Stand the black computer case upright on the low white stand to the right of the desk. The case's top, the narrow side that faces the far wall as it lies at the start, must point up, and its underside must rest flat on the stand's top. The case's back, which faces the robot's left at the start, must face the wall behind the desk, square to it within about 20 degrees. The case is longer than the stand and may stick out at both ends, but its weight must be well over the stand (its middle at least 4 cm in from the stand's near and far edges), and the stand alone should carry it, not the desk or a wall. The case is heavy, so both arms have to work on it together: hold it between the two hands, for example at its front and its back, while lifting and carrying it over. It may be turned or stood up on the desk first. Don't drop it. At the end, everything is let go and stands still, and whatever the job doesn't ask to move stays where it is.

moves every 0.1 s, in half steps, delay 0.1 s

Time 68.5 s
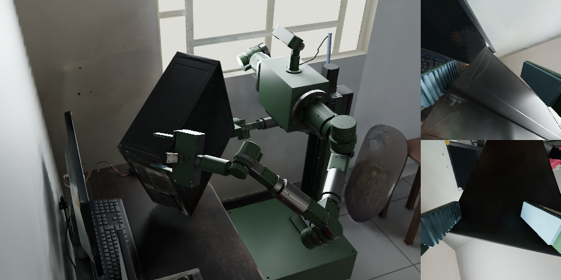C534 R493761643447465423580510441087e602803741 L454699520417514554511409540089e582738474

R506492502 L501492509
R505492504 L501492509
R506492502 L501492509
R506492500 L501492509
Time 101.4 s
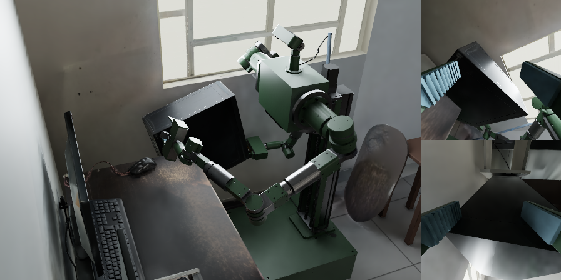C534 R530857736403498474526505404087e623783729 L451760647468511594537410523086e534757520

R491506495498502499500 L517488489
R489506496 L520486486
R489508494 L520484486
R491508495 L520486486e511496481
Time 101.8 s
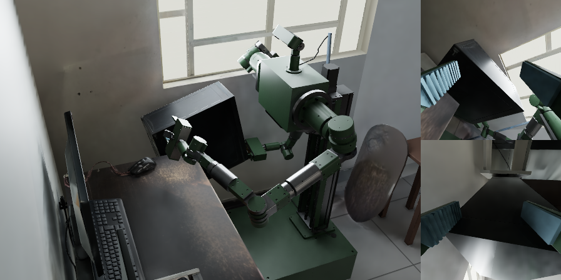C534 R528858735403499475525505403087e622784728 L455758645468511594537410523086e535755516

R492506497 L512490490e509502488
R492504497 L513490492
R491506495498502499500 L519488490
R489506494 L521486488
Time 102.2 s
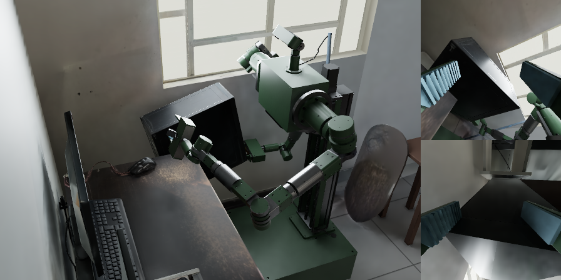C534 R527860734403499475525504403087e621785728 L459755643468511594537410523086e537754512

R489506494 L519486488
R489506496 L521486488
R492504497499502502500 L513490492
R492504497 L513490492
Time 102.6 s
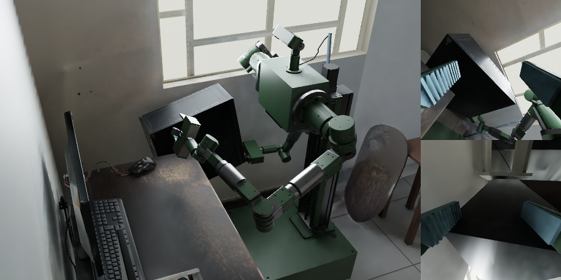C534 R525861733403499475524504403087e620786727 L463753641468511594538410523086e539751508

R491506495 L518488492
R489506494498502499500 L522484491
R489506496 L522484491
R489506494 L520486490
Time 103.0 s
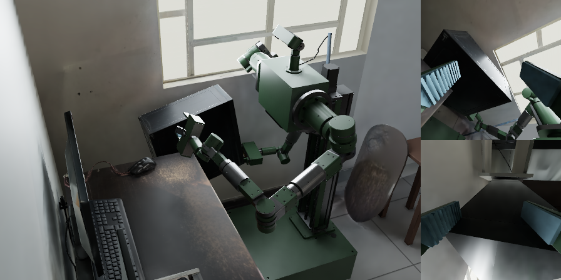C534 R523862732403498476524504403087e619788726 L468750640468511594537410523086e540747504

R492502497 L513490492
R491504495 L513488492
R486508491498502499500 L520486492
R483510489 L522486493
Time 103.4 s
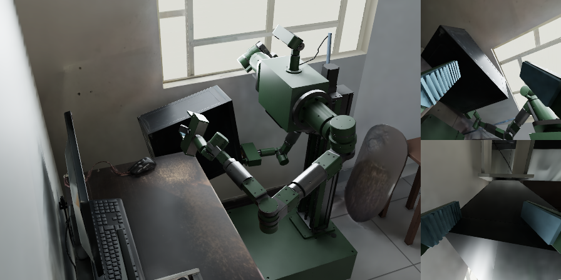C534 R521863730403498477523504403087e618789725 L472748638468511594537410523086e542743501

R488506493 L513490494
R486506493 L510492495
R481508489498504499500 L512492496
R481508489 L510492495
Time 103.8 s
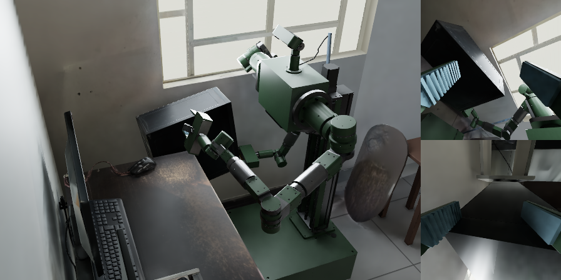C534 R518865728402499478522503403087e616790724 L475746637468511594538410523086e543740499

R481508489 L503496497
R479510488
R483506489
R483506489498502499500
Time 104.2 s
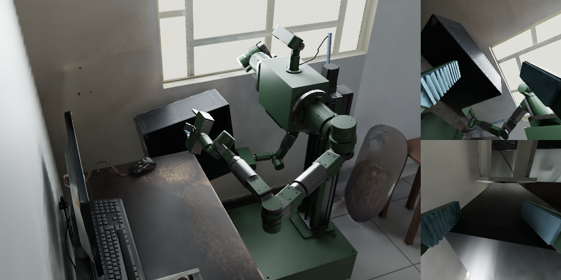C534 R514867726402499479521503402087e613792722 L476745637468511594538410524086e544739498

R479508486
R481506487
R481506489497502501500
R479508488
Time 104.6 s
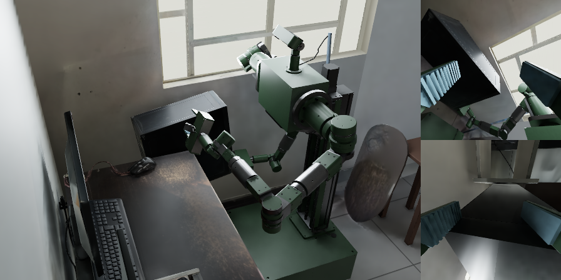C534 R510869723402499480520503402087e611794721 L476745637468511594538410523086e544739498

R481506489
R481506489500502500500
R478508486
R481506489498502499500
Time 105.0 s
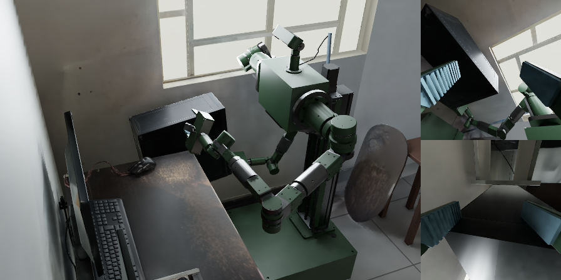C534 R506871721402499481519502402087e608795719 L476745637468511594538410524086e544739498

R481504489
R479506486499502502500
R483506489
R481506489498502499500
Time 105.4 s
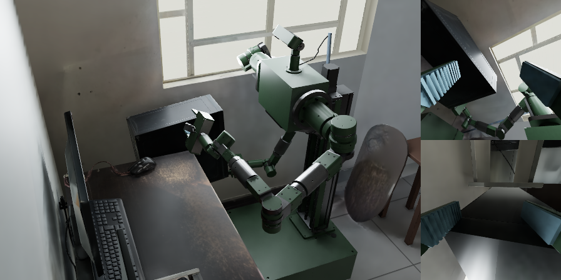C534 R502872718402499482518502402087e605797717 L476745637468511594538410523086e544739498

R478506486
R481504487
R481502489499502502500
R479504486
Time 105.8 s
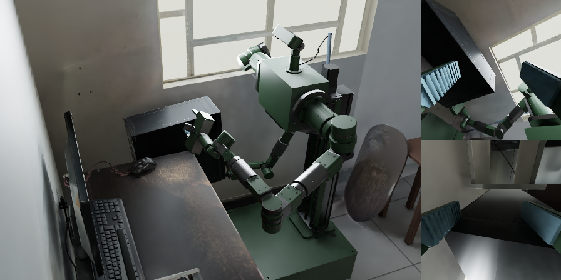C534 R498874716401499483517502401087e602799716 L476745637468511594538410523086e544739498

R479506486
R481504489499502502500
R483504489
R484502490
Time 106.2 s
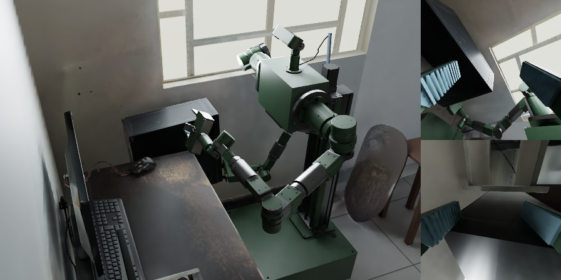C534 R495875713401499485515502401087e599800714 L476745637468511594538410524086e544739498

R486502491
R488502493498502499500
R489504494
R490504492
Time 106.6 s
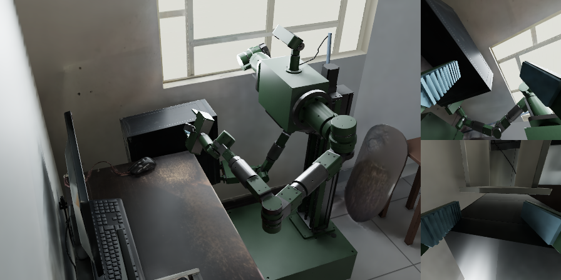C534 R492876712401499485515501401087e597801713 L476745637468511594538410524086e544739498

R489502494
R491502495
R493500495
R496502499
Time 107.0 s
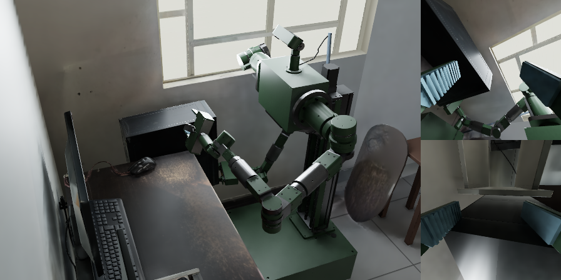C534 R491877710401500486514501401087e596802713 L476745637468511594538410524086e544739498

R498504499
R498506499
R498504499
R500502500
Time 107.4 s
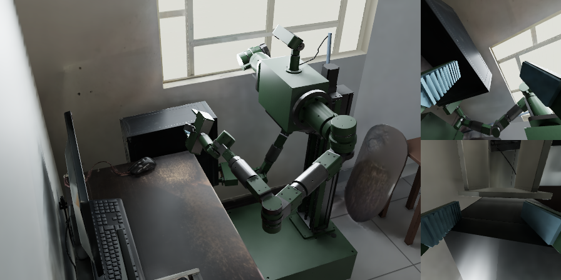C534 R490879710401500486514501401087e595803713 L476745637468511594538410524086e544739498

R500502500
hold
R500502500
R500502500
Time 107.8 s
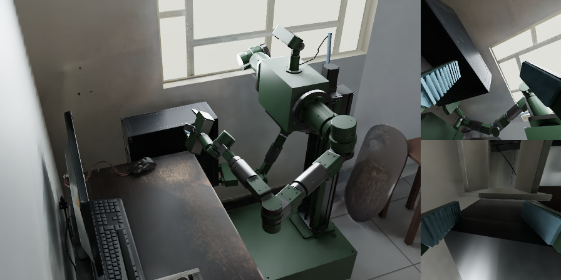C534 R490880710401500486514501401087e594803713 L476745637468511594538410524086e544739498

R498502499
R498502499
R498502499
R500502500
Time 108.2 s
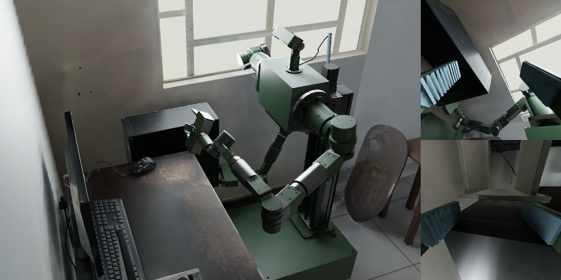C534 R490881710401500486514500401087e593804714 L476745637468511594538410524086e544739498

R500500500
R498500499
R498500499
hold
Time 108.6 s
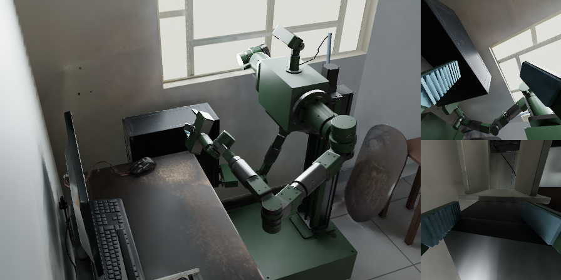C534 R490882710401500486514500401087e592804714 L476745637468511594538410524086e544739498

hold
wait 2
R502504501
R503512499
R512514502
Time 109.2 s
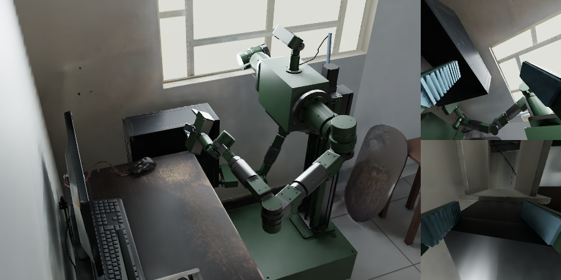C534 R490882710401499486514500401087e591805715 L476745637468511594538410524086e544739498

R519518507
R519518507
R523512508
R526512509
